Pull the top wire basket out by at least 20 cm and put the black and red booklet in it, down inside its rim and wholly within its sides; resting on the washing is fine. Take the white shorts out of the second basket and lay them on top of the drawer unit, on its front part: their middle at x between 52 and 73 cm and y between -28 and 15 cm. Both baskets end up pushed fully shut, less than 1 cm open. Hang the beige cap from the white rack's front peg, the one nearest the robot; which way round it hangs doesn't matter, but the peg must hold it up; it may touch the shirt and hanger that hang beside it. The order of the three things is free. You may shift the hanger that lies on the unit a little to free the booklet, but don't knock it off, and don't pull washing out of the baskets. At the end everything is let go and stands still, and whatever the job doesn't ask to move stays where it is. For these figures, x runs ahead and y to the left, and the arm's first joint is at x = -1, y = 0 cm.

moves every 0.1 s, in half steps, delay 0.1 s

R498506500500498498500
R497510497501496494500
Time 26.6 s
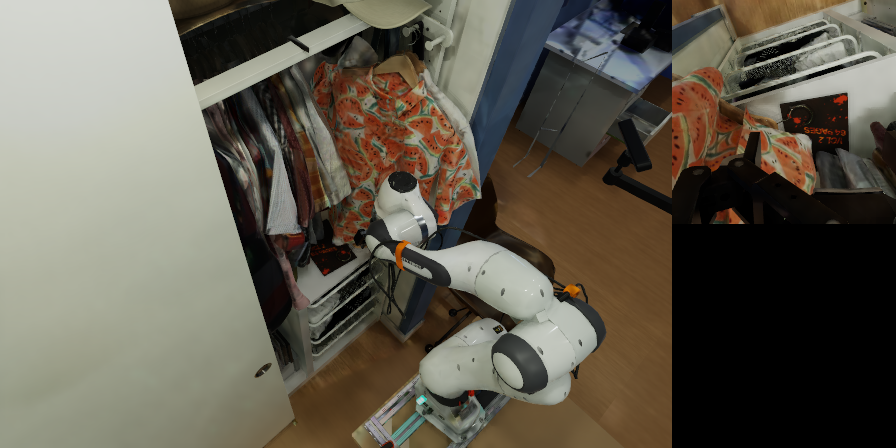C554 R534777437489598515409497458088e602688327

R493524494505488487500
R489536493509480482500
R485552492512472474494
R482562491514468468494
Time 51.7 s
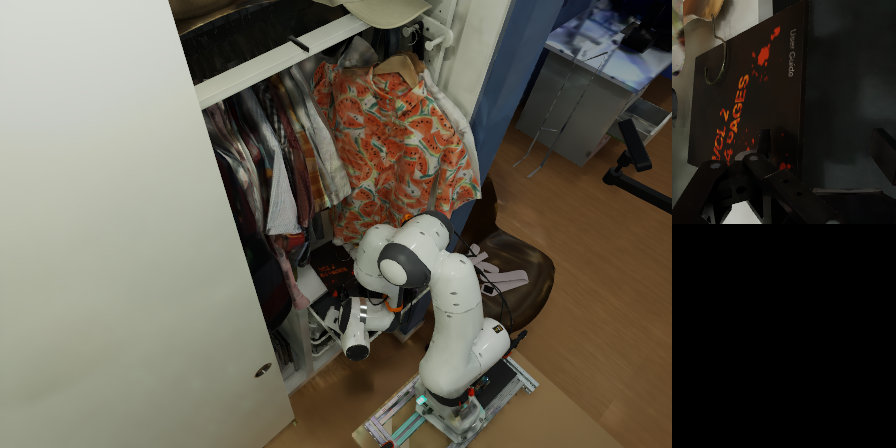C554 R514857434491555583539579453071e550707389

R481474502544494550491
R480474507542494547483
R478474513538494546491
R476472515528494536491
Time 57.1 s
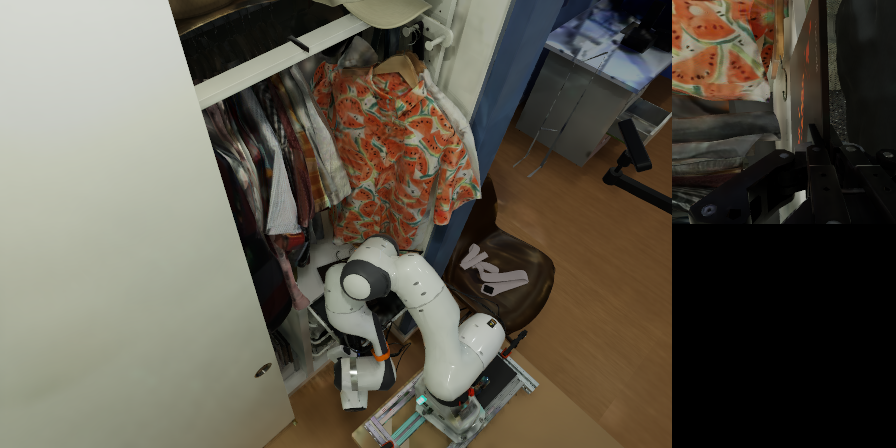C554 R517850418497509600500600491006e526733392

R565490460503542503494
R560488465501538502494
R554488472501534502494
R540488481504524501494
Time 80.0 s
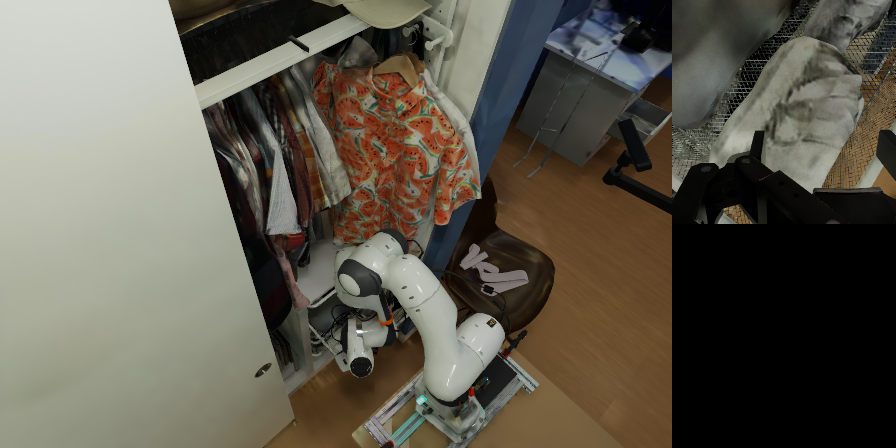C554 R527908411502582557597512480082e529740399

R502508490491484486507
R502508490491484486506
R502508492491482486500
R502508492491484486500
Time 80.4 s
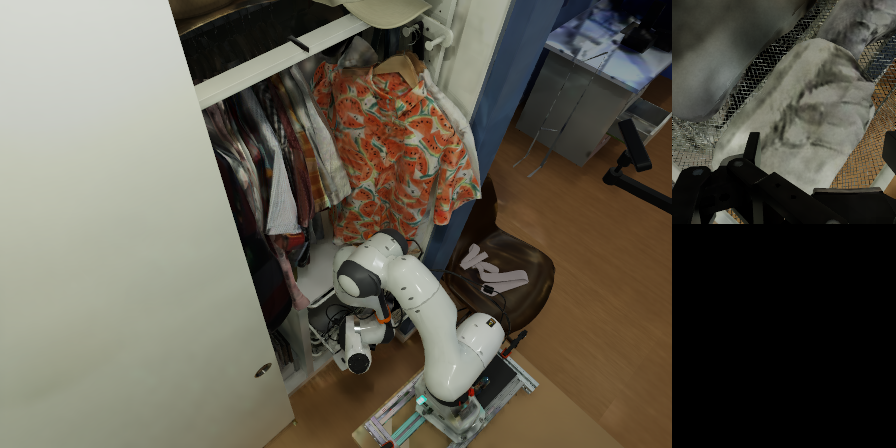C554 R525908413501583556599507487089e529740398

R504508491491484486500
R509508488491488487500
R514506485492492490500
R517506481494496490500
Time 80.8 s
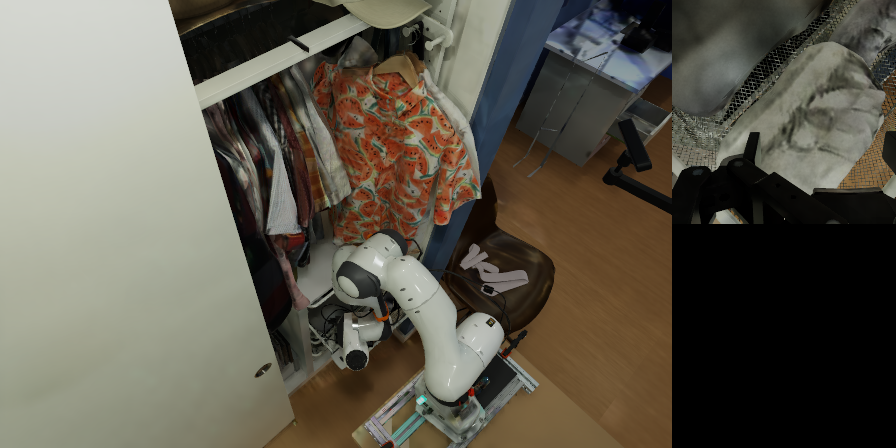C554 R522908415501583555600504493089e528740398

R519506480494496492500
R519506480494498492500
R519506480494498492500
R518504484496498493500
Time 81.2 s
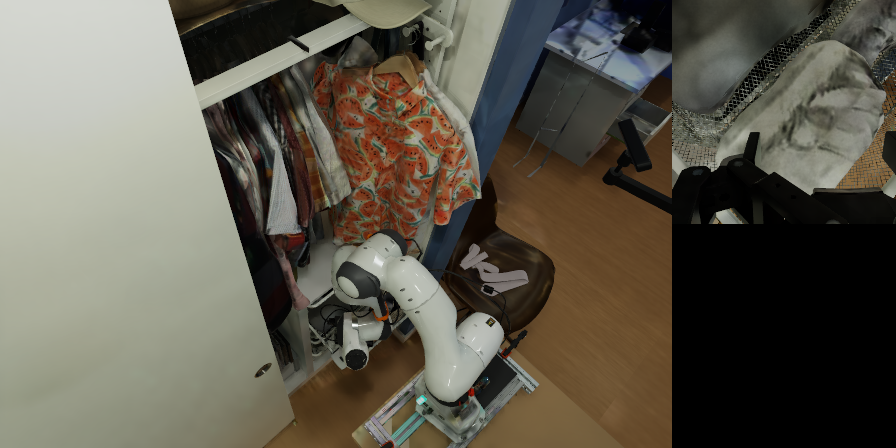C554 R522908414501584554600502494089e528740398

R515504487
R514502491
R510502492
R507502496
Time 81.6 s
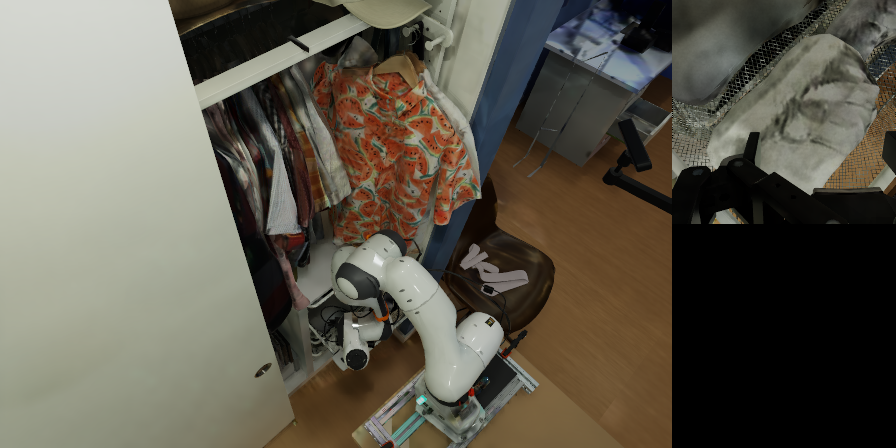C554 R524909412502585553600500495089e528740397

hold
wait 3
R499506506
R499512512
R496526524
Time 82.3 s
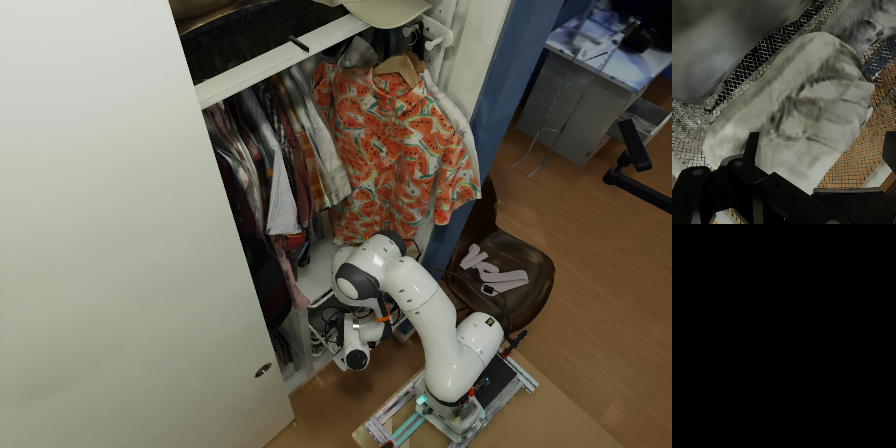C554 R525909412503585553600499495089e528740397

R493542535
R488564551
R485582560
R489574547
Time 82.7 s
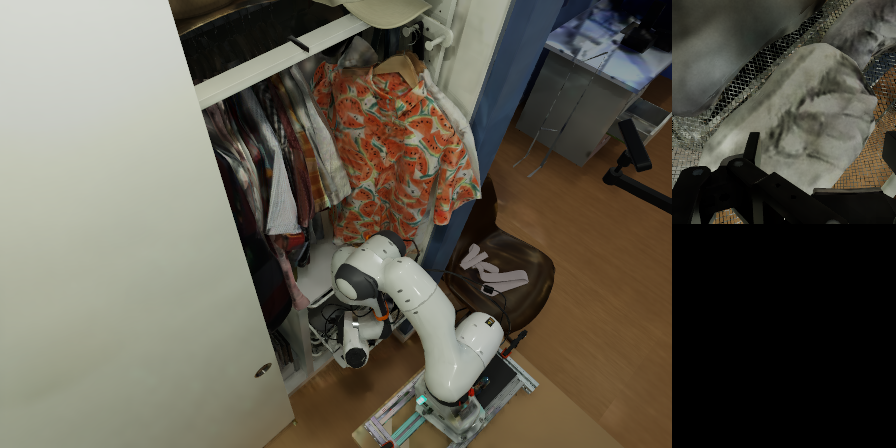C554 R525911417504584555600499494089e527743398

R489578547495500503500
R489578547495500505500
R490572543495498505500
R491568539493498504500
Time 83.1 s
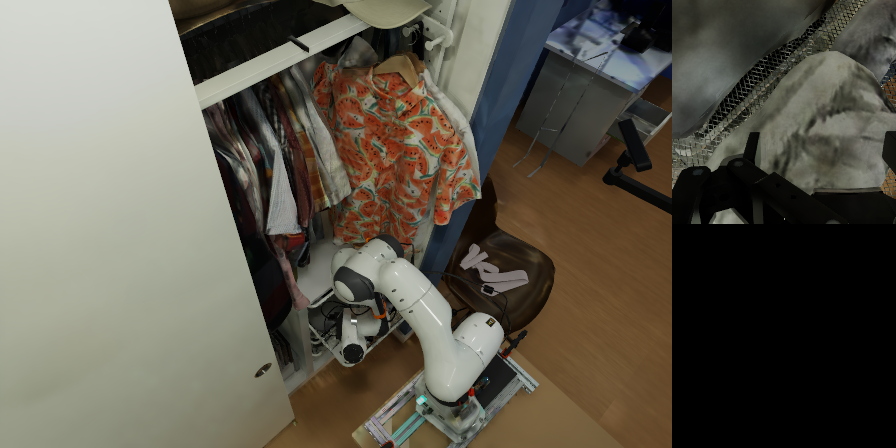C554 R524920424505583555600498493089e527751401

R494564532493498502500
R493560527495498503500
R493546519495498503500
R491536510495496505500
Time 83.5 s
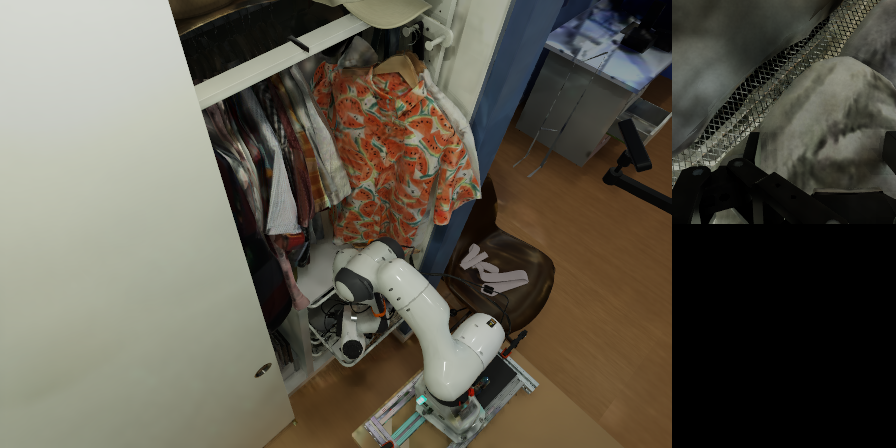C554 R524926429505584555600498493089e528758403

R493526504495496505460
R493524502495498505460
R494524501495498505460
R496522501495498505460
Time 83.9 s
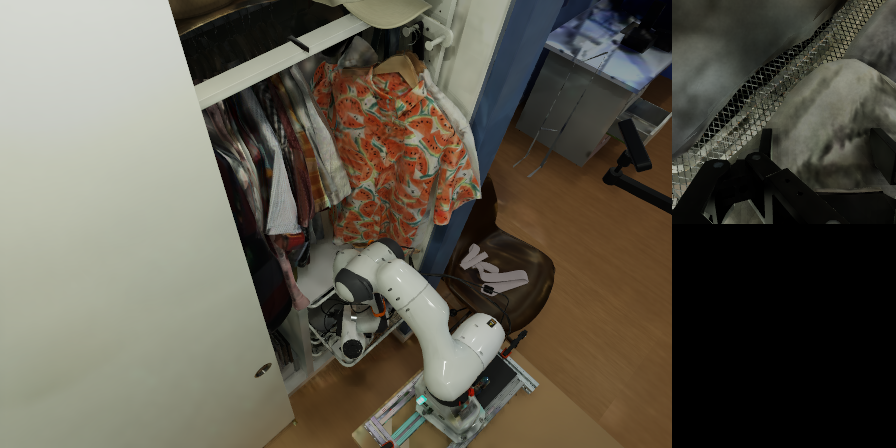C554 R524928429505584554600498494065e528759404

R498518501495500503460
R498512501497502503460
R494506499499502504462
R493500496500500502477
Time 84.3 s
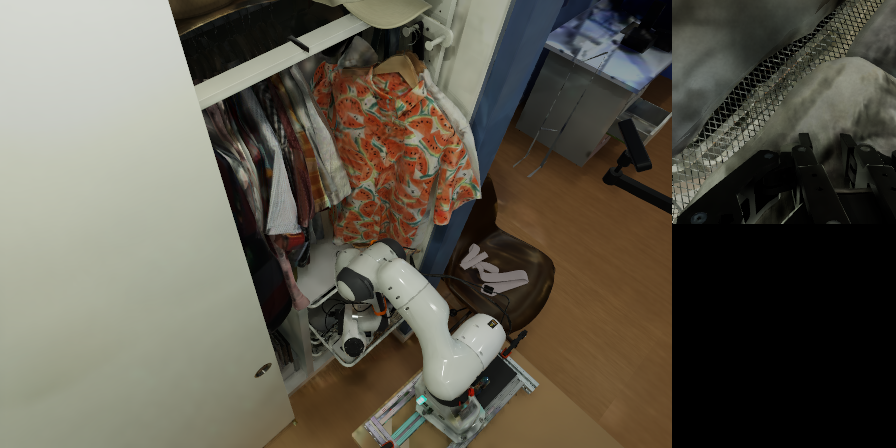C554 R524930430504585553600499494016e530761405

R493498494500500502492
R495498495500500500495
R495498495500500500495
R497498495500500500495
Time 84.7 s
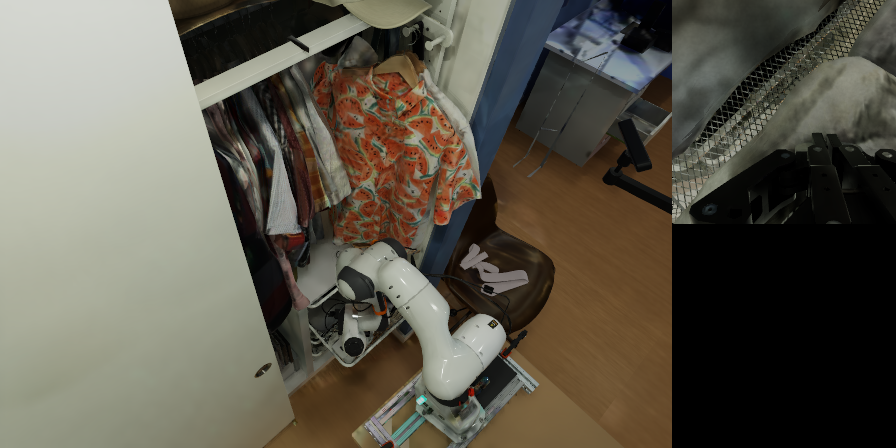C554 R524930430503585553600500494005e530762406

R497498497
hold
hold
hold
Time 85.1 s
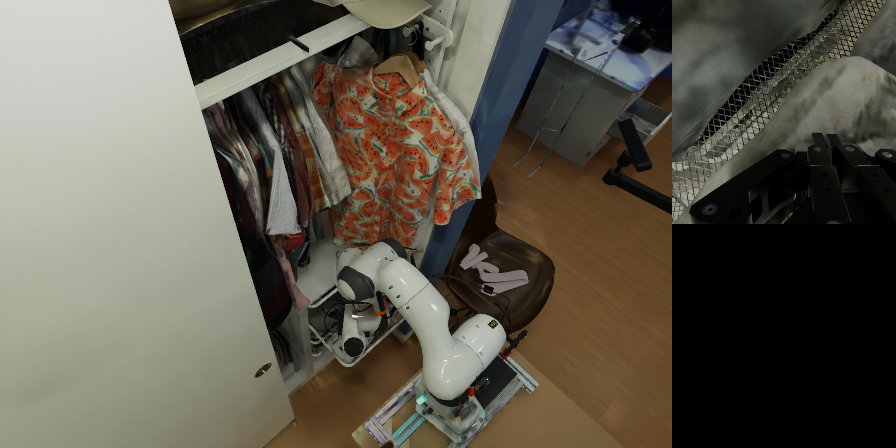C554 R523930430503585552600500494005e530761406

R506470493
R511444490
R516416485
R520388486
R519362488
R517344490
